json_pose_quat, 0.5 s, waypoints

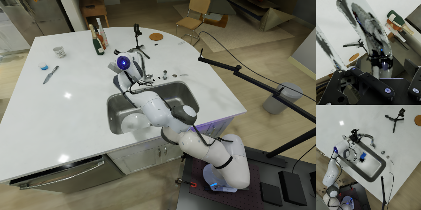R 501 781 350, 76 42 -49, -4 79 62, 89. Camera -308 298 978, 58 17 -80, 27 -96 0
{"arm": {"position": [0.501, 0.781, 0.350], "rotation": [0.406, 0.119, 0.854, 0.304], "gripper": 0.089}}

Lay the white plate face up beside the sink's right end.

{"arm": {"position": [0.444, 0.748, 0.361], "rotation": [0.330, 0.075, 0.881, 0.330]}}
